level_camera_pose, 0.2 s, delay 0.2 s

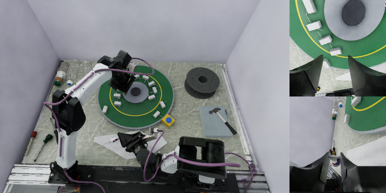R -107 752 276, -50 9 86, 35 93 11, 26. L -128 738 521, 10 94 32, 87 7 -48, 59. Camera 867, 0 84 54, 100 0 0
R473688319450509586535593511026 L468684380510594532587507452059

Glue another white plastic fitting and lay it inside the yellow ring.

R473688319450509586535593510020 L478687373520597514558500418061
